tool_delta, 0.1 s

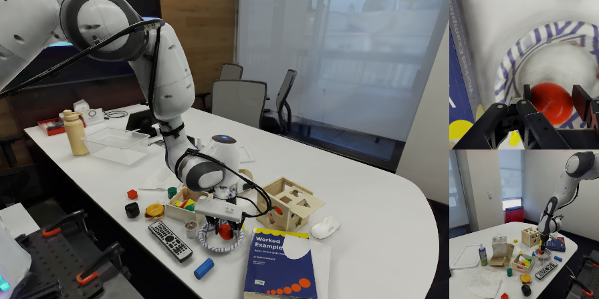R -3 613 635, 0 100 0, -95 0 30, 49. Camera 659, 0 43 90, 100 1 0

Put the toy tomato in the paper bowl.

R500500501500500500465
